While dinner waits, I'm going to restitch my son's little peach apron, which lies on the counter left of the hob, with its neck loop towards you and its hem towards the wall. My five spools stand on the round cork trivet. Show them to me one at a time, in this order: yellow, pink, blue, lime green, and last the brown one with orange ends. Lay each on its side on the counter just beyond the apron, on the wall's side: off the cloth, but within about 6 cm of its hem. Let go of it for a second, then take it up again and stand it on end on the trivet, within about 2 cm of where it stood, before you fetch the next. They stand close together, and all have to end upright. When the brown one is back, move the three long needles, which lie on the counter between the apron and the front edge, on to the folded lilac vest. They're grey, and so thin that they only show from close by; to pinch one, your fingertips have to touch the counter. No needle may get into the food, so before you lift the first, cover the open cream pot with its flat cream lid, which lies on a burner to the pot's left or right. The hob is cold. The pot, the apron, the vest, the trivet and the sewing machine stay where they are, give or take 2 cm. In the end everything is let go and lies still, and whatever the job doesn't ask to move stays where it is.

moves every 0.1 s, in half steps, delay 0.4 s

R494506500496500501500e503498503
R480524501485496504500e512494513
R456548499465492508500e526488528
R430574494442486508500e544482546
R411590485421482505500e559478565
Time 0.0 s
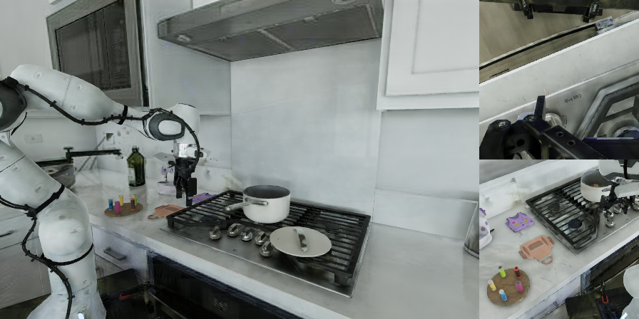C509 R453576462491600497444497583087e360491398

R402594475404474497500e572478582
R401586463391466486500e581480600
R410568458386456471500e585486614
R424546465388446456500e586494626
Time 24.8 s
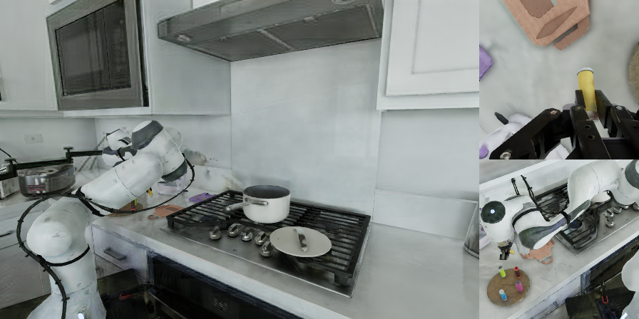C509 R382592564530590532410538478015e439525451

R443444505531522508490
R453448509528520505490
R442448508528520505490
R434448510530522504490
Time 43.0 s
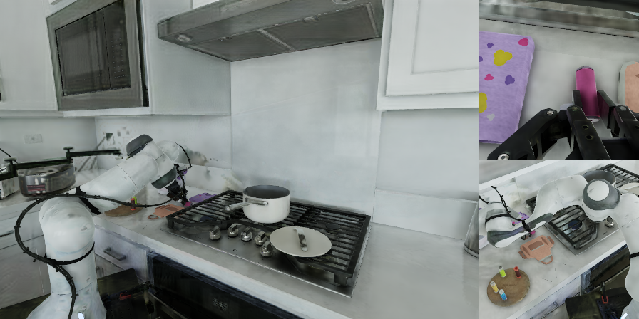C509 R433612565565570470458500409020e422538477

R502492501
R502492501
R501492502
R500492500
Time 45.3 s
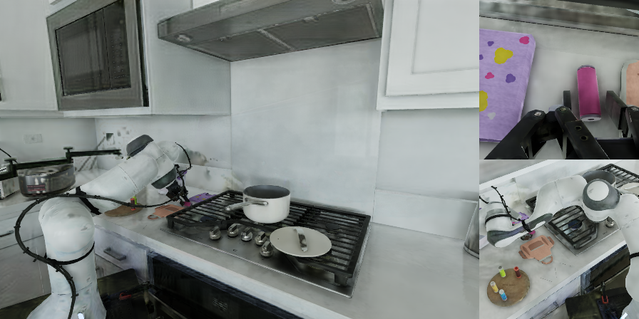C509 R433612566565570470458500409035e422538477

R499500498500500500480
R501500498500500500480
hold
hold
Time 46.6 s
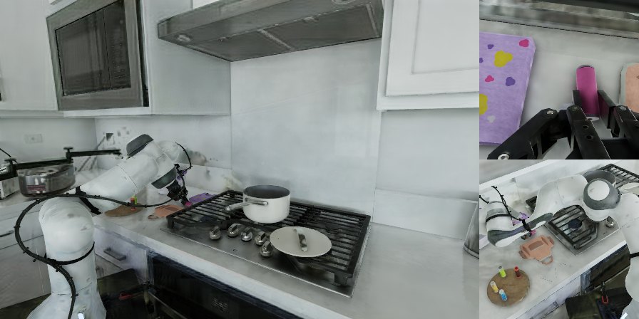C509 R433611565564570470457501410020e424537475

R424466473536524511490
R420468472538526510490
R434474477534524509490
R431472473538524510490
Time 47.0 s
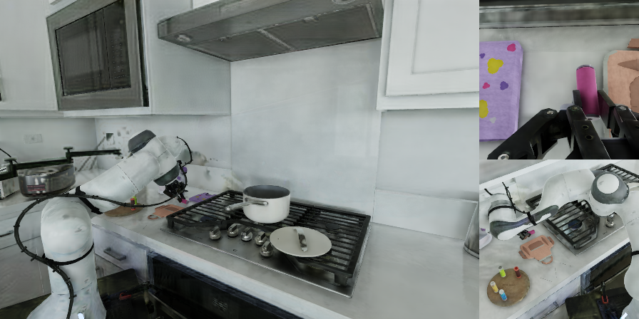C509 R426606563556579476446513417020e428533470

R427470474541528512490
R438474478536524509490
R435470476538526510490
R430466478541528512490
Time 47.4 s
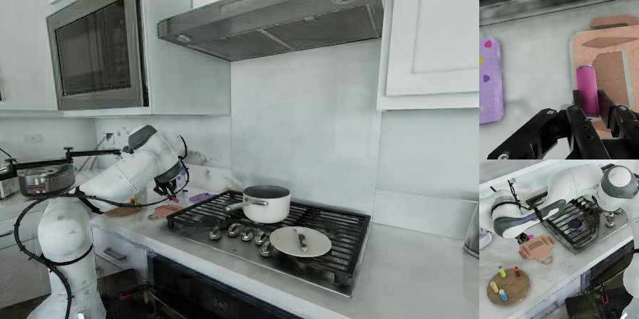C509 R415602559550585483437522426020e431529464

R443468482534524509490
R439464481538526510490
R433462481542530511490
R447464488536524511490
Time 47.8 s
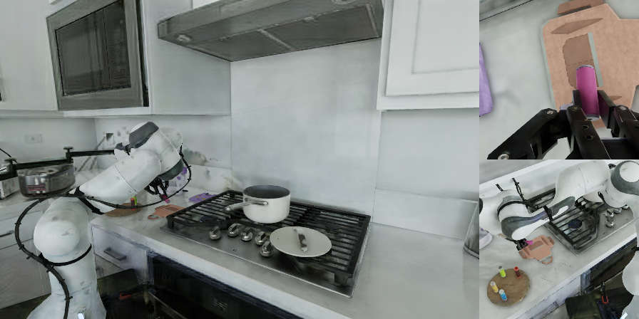C509 R404600555544589492428530438020e435526458

R444460484538526510490
R440458485543530513490
R429454484548534516490
R425450483550536517490
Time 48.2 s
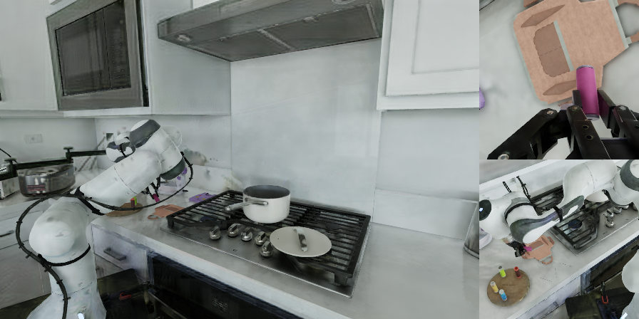C509 R394598551539592502420535451020e437524453

R425448485552538517490
R428446488555538518490
R432446494557538518490
R435446497557538518490
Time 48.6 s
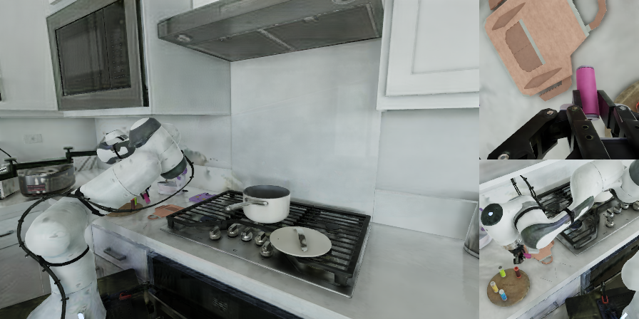C509 R383596546534593512412536469020e440523447

R435446499555538518490
R436444501555536518490
R436448503552536517490
R439452504552534517490
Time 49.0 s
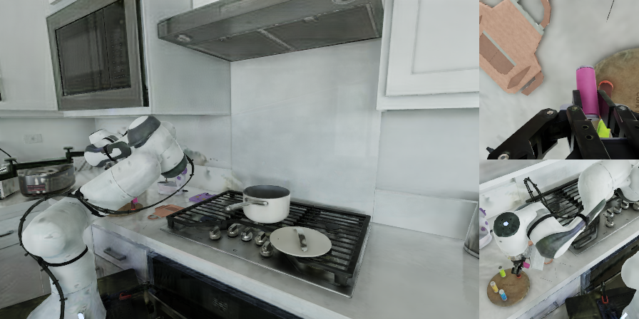C509 R371593540530592526406533492020e441521443

R449472510550534517490
R456488514550532517490
R468504521550530517490
R476508527546528517490
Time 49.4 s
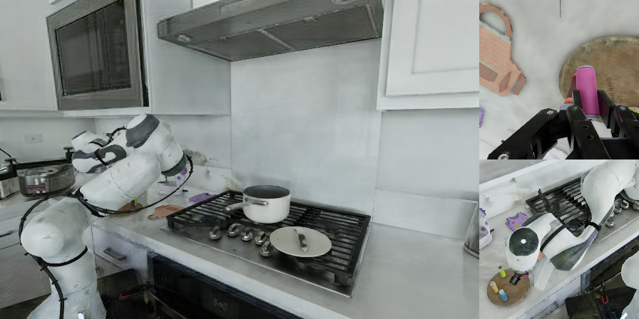C509 R361593536528588539404525513020e440519441

R484500531537522515490
R485492535539522514490
R483484538542524516490
R481474538537520515490
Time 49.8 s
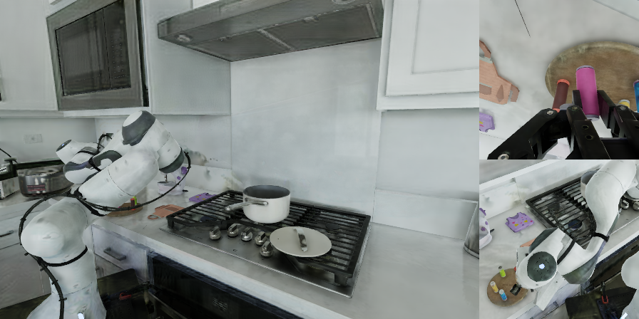C509 R356598533530581550406516530020e439517441

R479474539530512511490
R479476539521506509490
R479478539517504508490
R481484538515504508490
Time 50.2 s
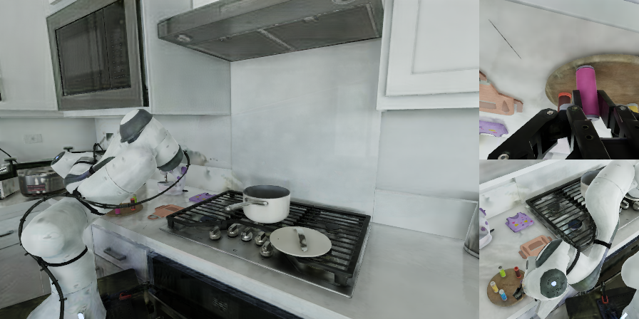C509 R357603532532576557409508541020e437515441

R479488539515502508490
R479492537513502509490
R479498537513502509490
R478498535511502511490
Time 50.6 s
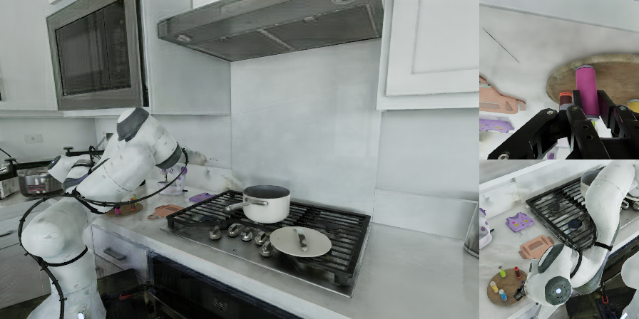C509 R357603532533574559410507543020e435514441

R478498533509502512490
R478498533509502512490
R478498533508502512490
R478498533508502512490
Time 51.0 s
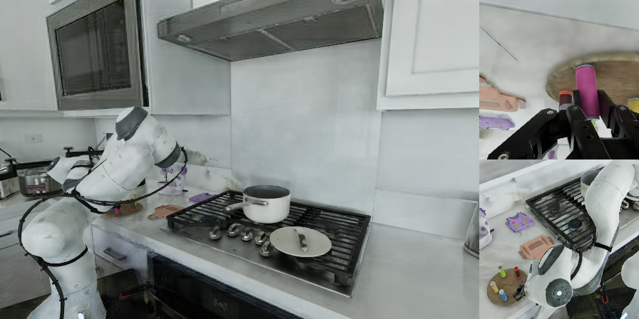C509 R357603533534572560410507543020e435513441

R478498533508502512490
R478498533508502512490
R478498533508502512490
R478498533508502512490
R478498533508502512490
R478498533508500512490
R478498533508500512490
R478498533508500512490
R478490533508500512490
R478482533508502512490
R478480533508502512490
R478476533508502512490
R478478533508502512490
R478478533508502512490
R478480533508502512490
R478482533508502512490
R478484533508500512490
R478486533508500512490
R478488533508500512490
R478490533508500512490
R478492533508500512490
R477494531508500512490
R477496531508500512490
R477496531508500512490
R477496531508502512490
R477496531508502512490
R477496531508502512490
R477496531508500512490
R477496531508500512490
R477496531508500512490
R477496531508500512490
R477496531508500512490
R477496531508500512490
R477496531508502512490
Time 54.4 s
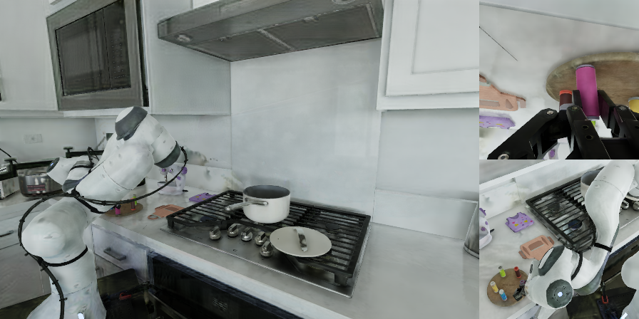C509 R357603533534572561410506543020e435513442

R477496531508502512490
R477496531508502512490
R477496531508502512490
R477484531508502512490
R477470531508502512490
R477460531508502512490
R477450531508502512490
R477450531508502512490
R477450531508500512490
R477450531507500511490
R477450531507500511490
R477450531507500511490
R477450531507500511490
R483456528506500509490
R489470520504500507490
R494486510
hold
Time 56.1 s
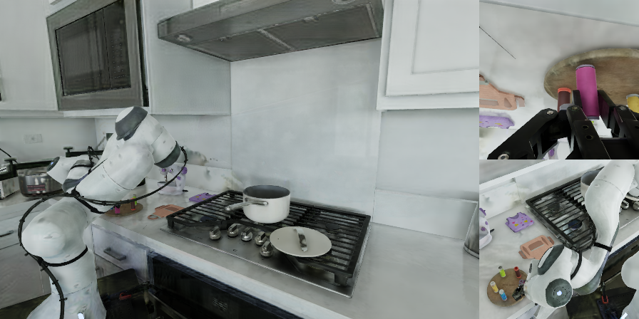C509 R356601535533572561410504543020e435513441

hold
R501504498
R501504498
R503504497
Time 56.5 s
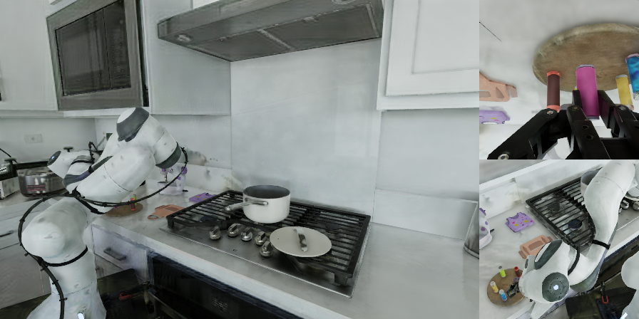C509 R354597537530572563410500544020e436514441

R503504497
R503504497
R503504497
R503504497
R504502499
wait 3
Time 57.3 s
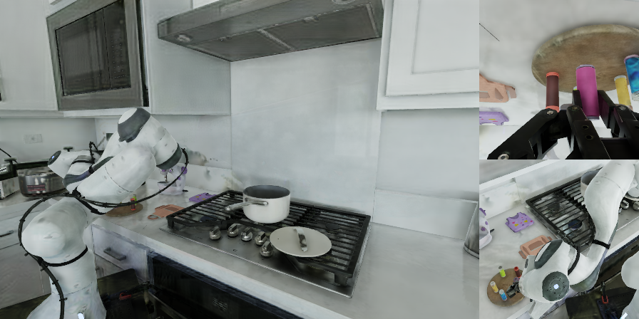C509 R354597537530572563410500543020e436515442

R504510505
R504516507
R503522510
R498516509
R492514510
R488512509
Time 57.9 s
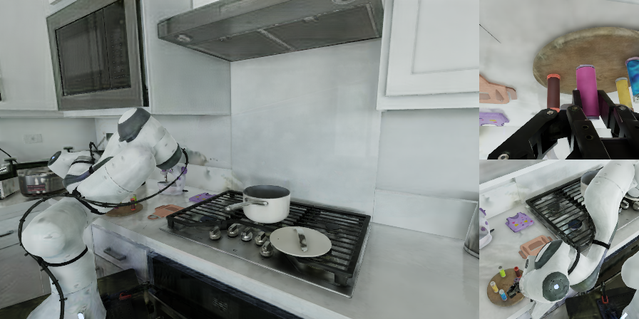C509 R355598537530573562410500544020e436515442

R488512509
R488512508506500500490
R488512508507500502490
R488510508507500502490
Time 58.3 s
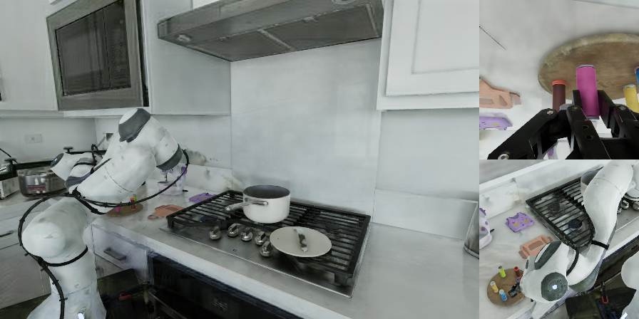C509 R356601537531573561410502544020e436515443

R488508508507500502490
R488504508507500502490
R488502508506498500490
R488502508506498500490
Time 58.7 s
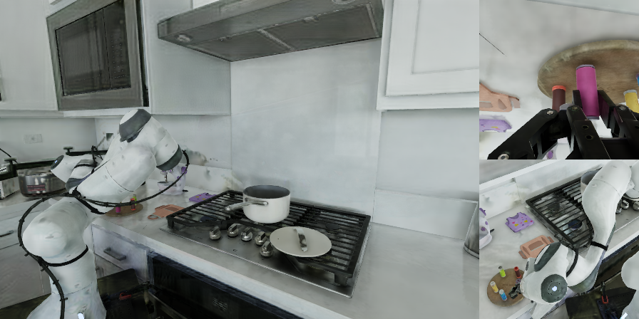C509 R356603537531573561410502544020e436516443

R488502508506498500490
R488502508
R489502507
R493502504
R495502504
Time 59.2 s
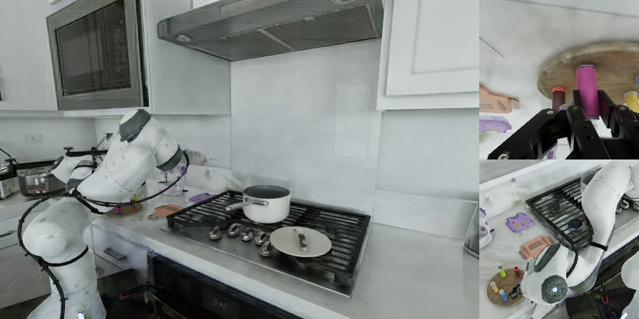C509 R356603537531573561410502544020e436516444

R497502503
hold
hold
hold
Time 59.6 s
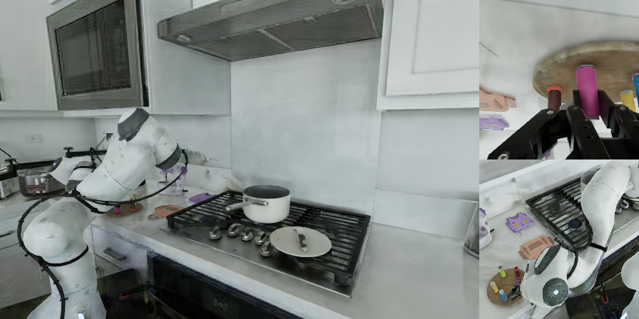C509 R355603538531571563410501543020e435515444

hold
R498500501499500502522
R498500501499500502522
R500500500499500502522
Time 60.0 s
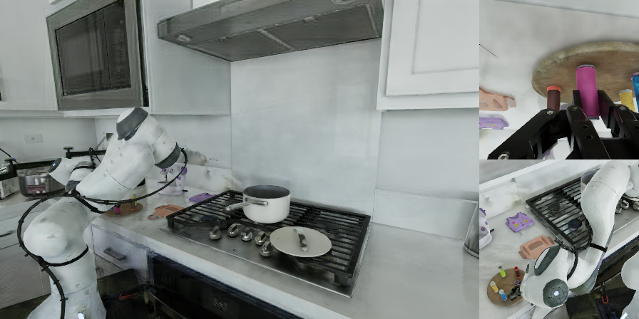C509 R355603538531571563410501543020e434514444

R502496501500502500514
R502492501502502499505
R502492501
R502492499
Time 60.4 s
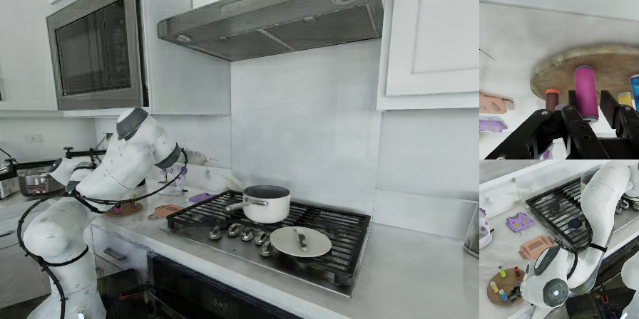C509 R354604538530572563410500543037e434514444

R502492499
R502494499
R501494498
R503496497
R503498497
R493482483
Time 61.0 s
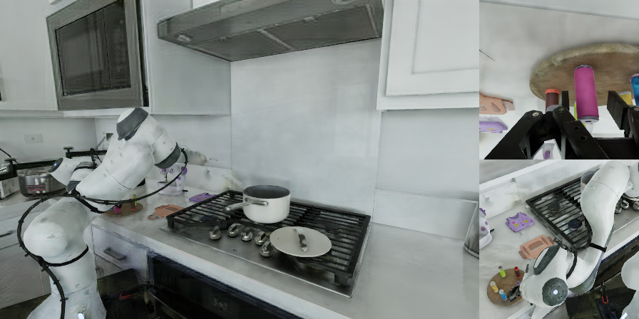C509 R354604538530572563410499544043e434514444

R485464469
R469444455
R460434443
R451444455
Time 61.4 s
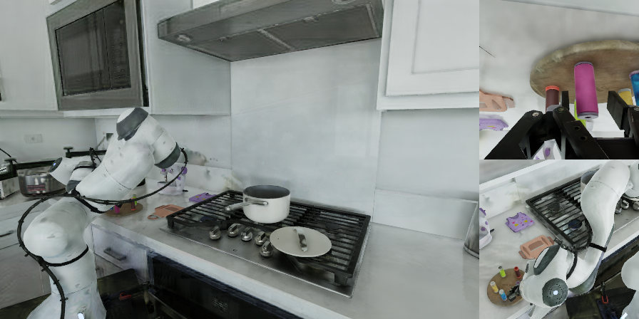C509 R354603538531571563410500544043e434514444

R448458471494498500500
R449474487494500500500
R455488504494500500500
R465498516494502500500
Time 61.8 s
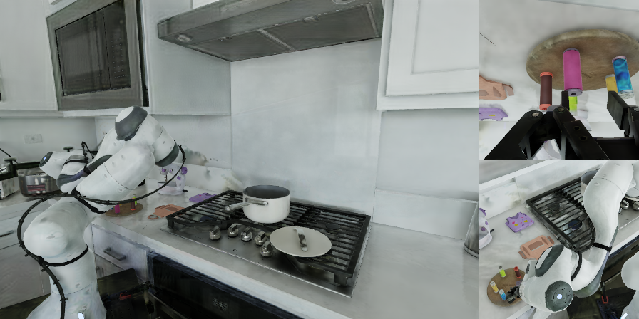C509 R348592533531570565410499544043e433513444

R475506521495504497500
R483512521495504497500
R486512518495504497500
R488510518495504497500
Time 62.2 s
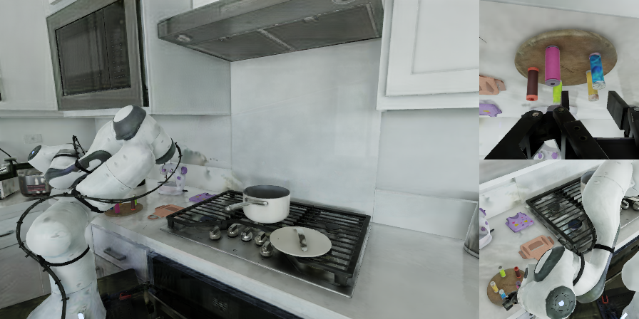C509 R340589532529570565409498542043e430512447

R488510516496504499500
R488512516
R489512513
R494512510
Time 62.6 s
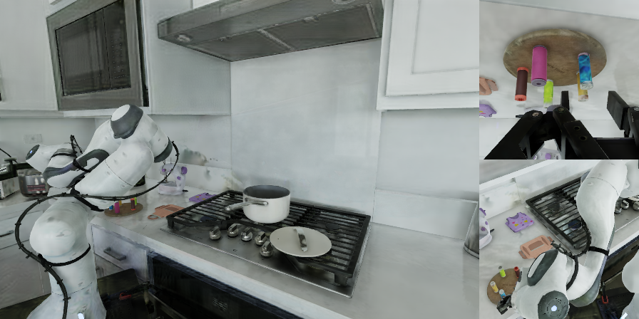C509 R337589534529571565409499542043e426511450

R498510507
R500508506
R501508504
R501510504
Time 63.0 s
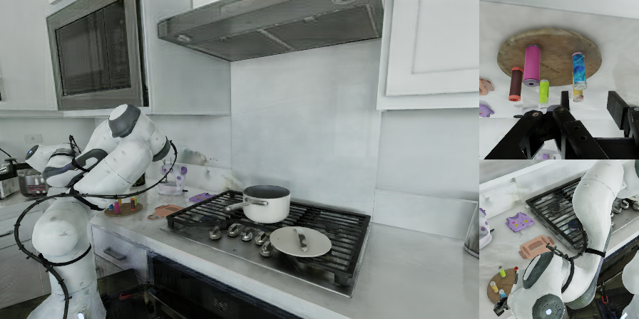C509 R335590536530571564410499543043e424510451

R499508502
R499506502
hold
hold
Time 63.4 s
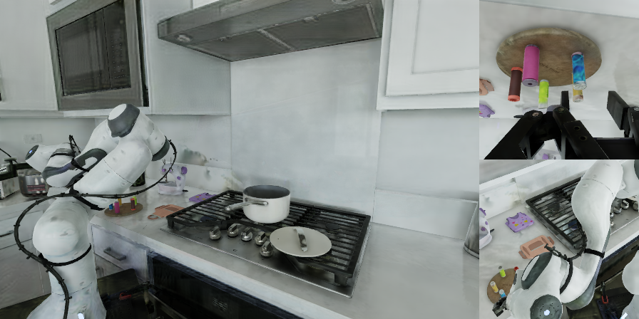C509 R336590536530571564410499543043e423510452

hold
hold
hold
hold
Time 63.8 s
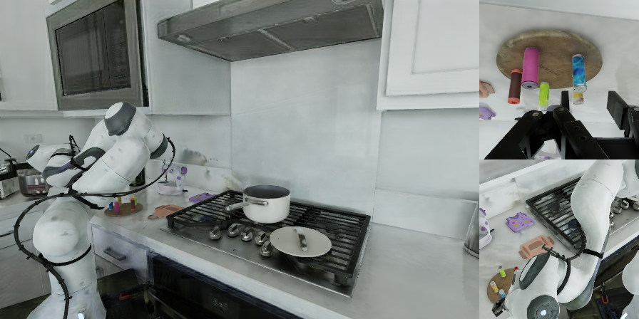C509 R335591536531571563410500544043e422509451

R507522517
R515538531
R517548541
R516542545
R509526533
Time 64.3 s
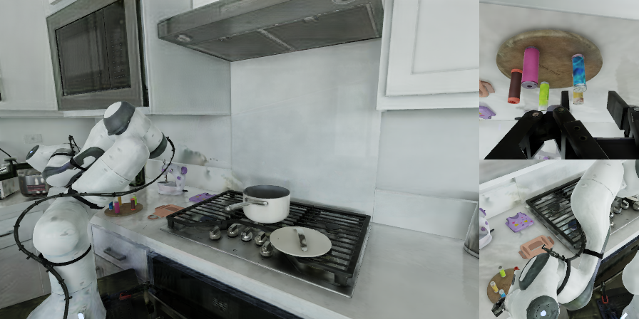C509 R335591537531572563410500544043e421509452

R503518528
R501514525
R500516523
R501516520
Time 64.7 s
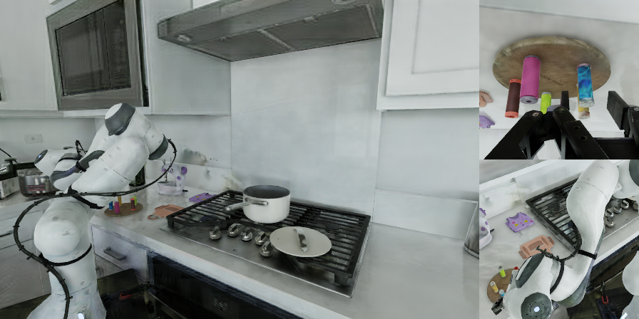C509 R339599542531573561411501545043e421510453

R501514518504498499500
R500510515
R497510513
R498510515
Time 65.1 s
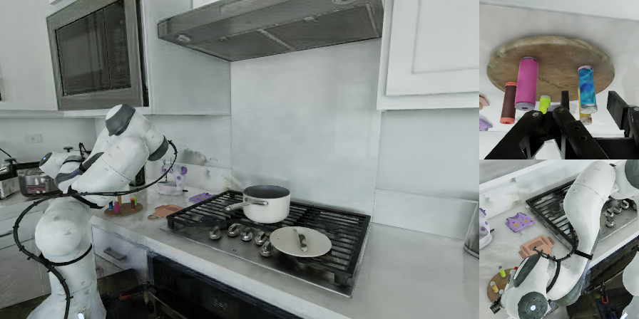C509 R340601544531573561411501545043e421511455

R498512515502496501500
R497508511
R496504507
R493502504
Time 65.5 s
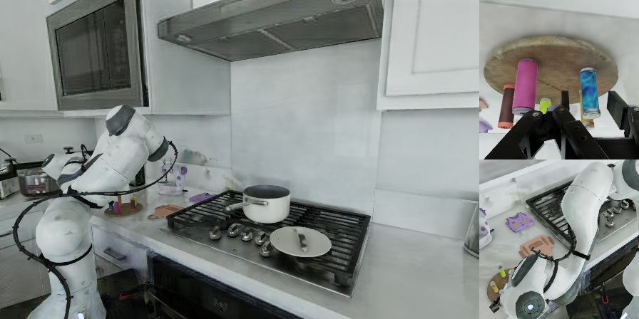C509 R341603546532573560411501545043e421511456

R492502502504496499500
R494502502504496499500
R494504502
R498504499
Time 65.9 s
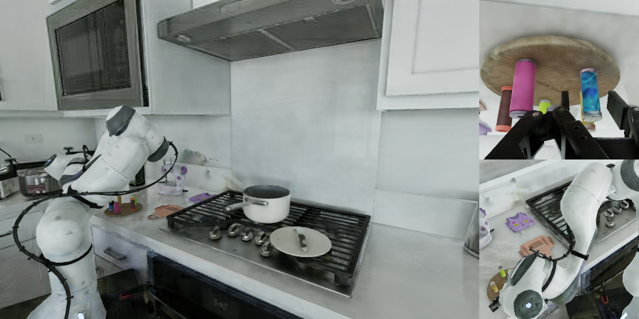C509 R341604547531574560411501546043e420511456

R499504496
R499504496
R499504496
R499504496
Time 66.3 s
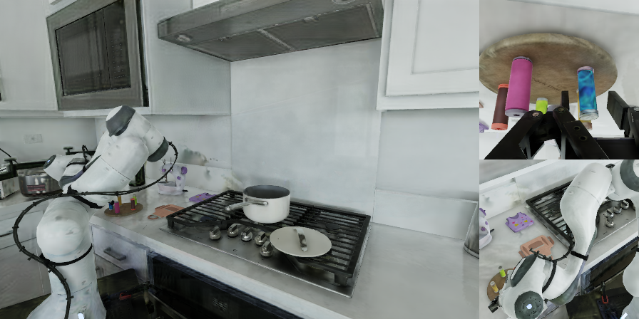C509 R340603548531573562410501544043e420511457

hold
hold
hold
hold
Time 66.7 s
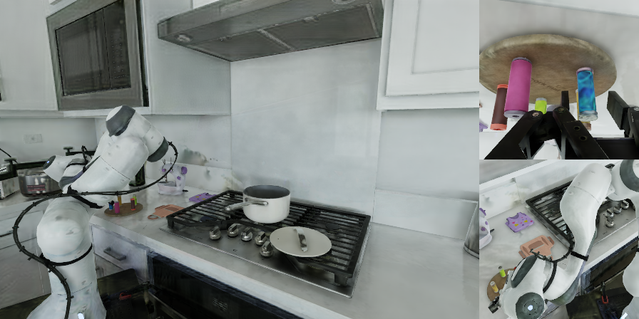C509 R340604548531572562410501544043e420511457

hold
hold
hold
hold
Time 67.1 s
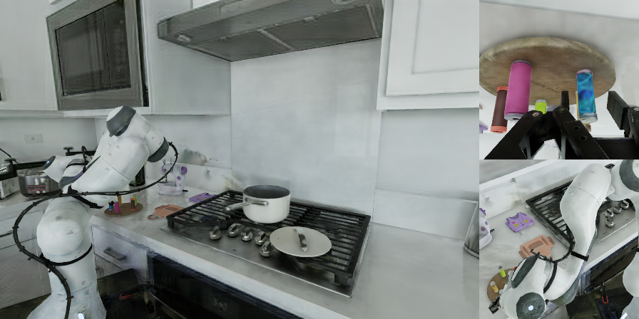C509 R340604547530573562410500544043e420512457

R504498501500500500460
R504498501500500500460
R504498501500500500462
R502498499500500500471
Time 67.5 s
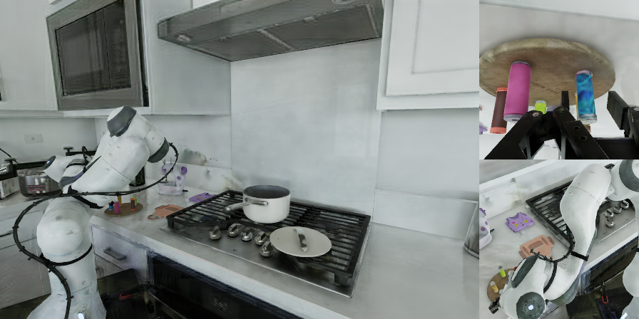C509 R340604547530573562410500544043e421512457

R502498499500500500480
R502498499500500500485
R502498499500500500485
R502498499500500500485
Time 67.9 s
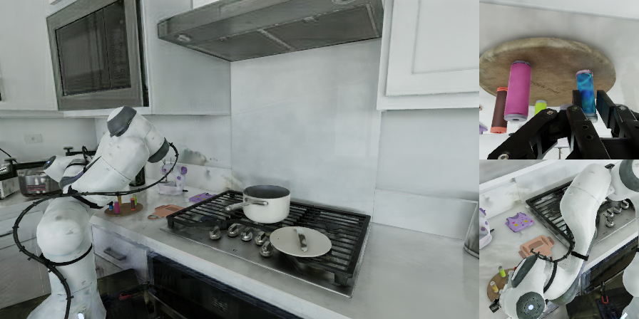C509 R340604547530573562410500544016e421512457

hold
hold
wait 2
R498488499499498496490
R499480498497496497490
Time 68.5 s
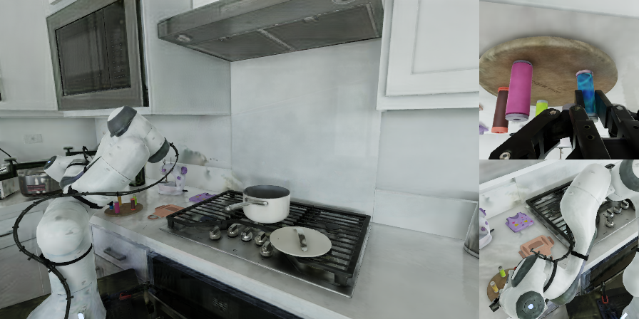C509 R341604547530573562410500544016e421512457

R504454499491492488490
R508432500483490484490
R519404501475488478490
R526382505471486477490
R551404511471486477490
R573436515472488481490
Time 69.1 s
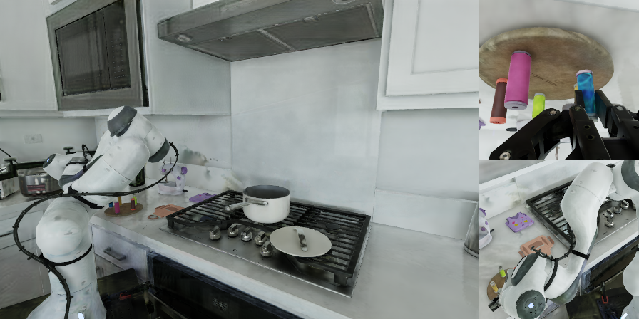C509 R340599547530572562409503541016e422511455

R590468517472488481490
R567490511478492487490
R567502509478490489490
R569510508478490487490
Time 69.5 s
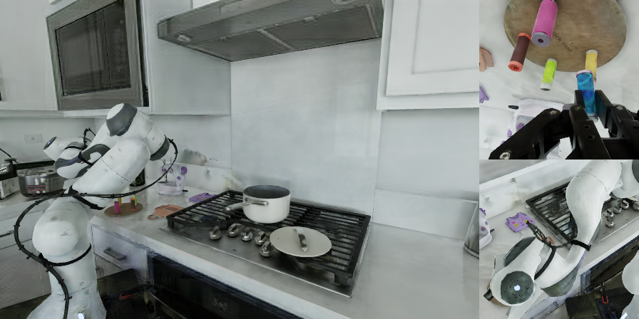C509 R346583549535575557408518534016e424510451

R580514511477488484490
R570514512480490487490
R573520515477490485490
R578522518477488484490
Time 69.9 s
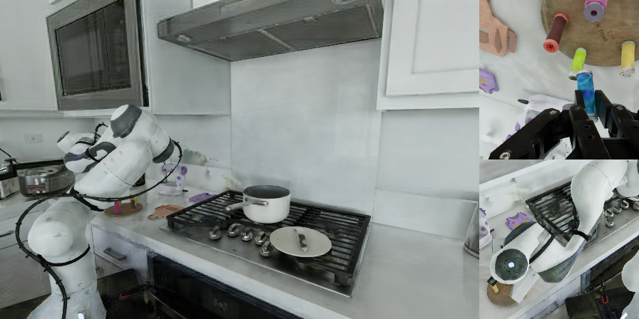C509 R358583551538577552408527527016e429512447

R585524522476486480490
R572518522479490485490
R575518523479488483490
R579518524478486481490
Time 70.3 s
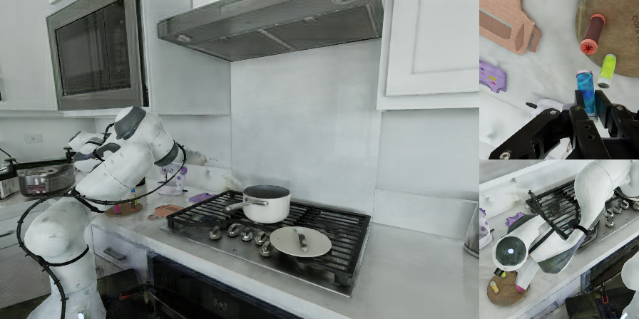C509 R369585553541578547409536520016e433513445

R588520528475484478490
R575518525480488481490
R577518525478488481490
R580518526477486477490
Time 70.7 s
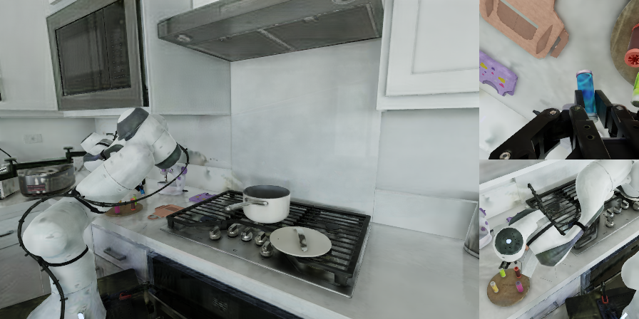C509 R381588555545579542411545511016e435515443

R584520527475484476490
R591522529472482472490
R595522528469480469490
R577516525472482474490
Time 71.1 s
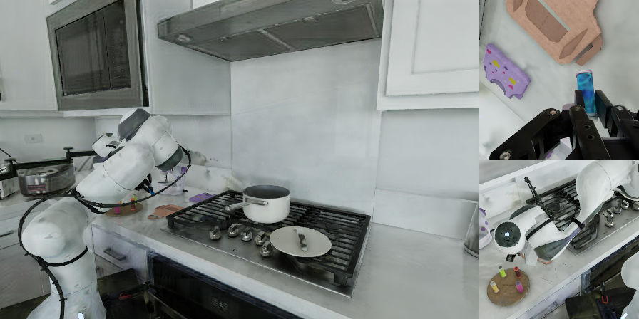C509 R392591557550578537416554500016e436516443

R575516525466482480490
R574516528458480484490
R574520529451478486490
R571526526445478490490
